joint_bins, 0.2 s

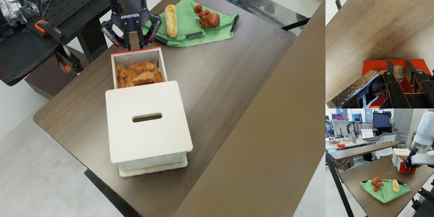R joints 29 36 -28 -142 -13 189 59, 503 -16 57, 24 -19 -95, 61 79 0, 24. Camera 816 -264 542, -30 33 -89, 74 67 0

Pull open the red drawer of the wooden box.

128 126 128 127 127 128 127 139
